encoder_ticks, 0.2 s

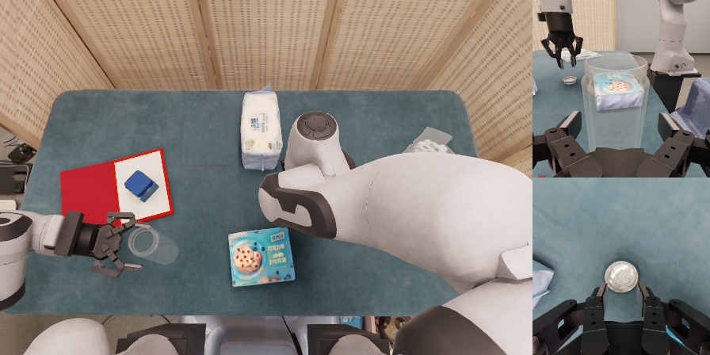R joints 10 8 7 -146 -1 153 29, 431 -113 79, -2 1 -100, -83 -56 1, 34. L joints -77 -31 123 -149 -24 106 105, 270 260 128, -9 -96 -25, -100 9 1, 85. Camera 157 -23 868, 36 -1 -93, 0 -100 1
2162,2137,2132,386,2036,3791,2379,34,1167,1691,3452,353,1779,3259,3239,85

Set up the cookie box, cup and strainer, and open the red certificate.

2145,2146,2144,382,2018,3811,2225,34,1164,1686,3438,334,1757,3291,3246,85
